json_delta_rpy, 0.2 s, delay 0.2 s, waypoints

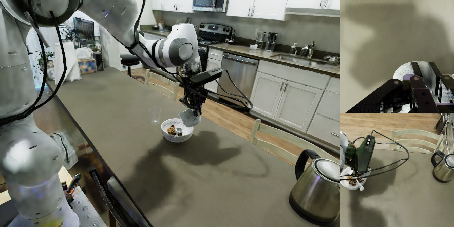R 591 -68 214, 12 -22 -97, -97 19 -16, 15. Camera -13 -503 617, 62 61 -49, 71 -70 3

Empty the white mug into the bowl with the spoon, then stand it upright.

{"arm": {"position": {"x": 3.7, "y": -0.9, "z": -0.9}, "rotation": {"roll": 0.1, "pitch": -0.2, "yaw": -0.4}, "grip": 0.00}}
